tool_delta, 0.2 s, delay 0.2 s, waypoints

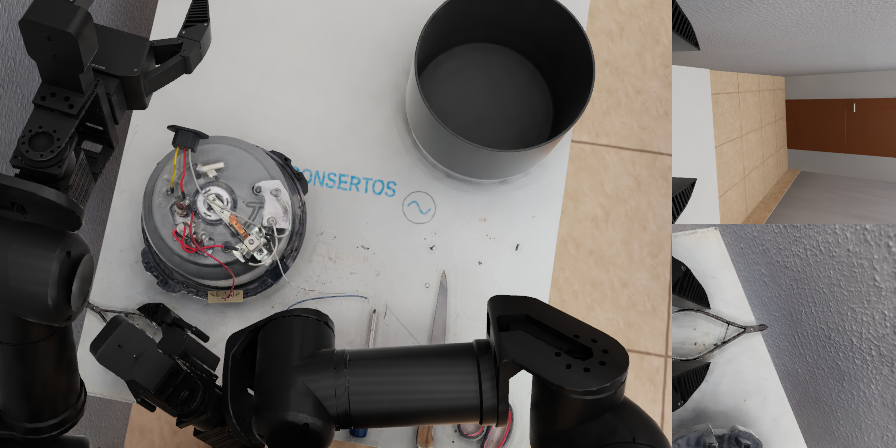R -243 1007 79, -56 72 41, 59 0 81, 44. L -173 733 405, 28 26 92, 96 0 -29, 94. Camera 1023, 0 98 21, 100 0 0

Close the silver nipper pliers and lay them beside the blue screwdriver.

R506498492501500499456
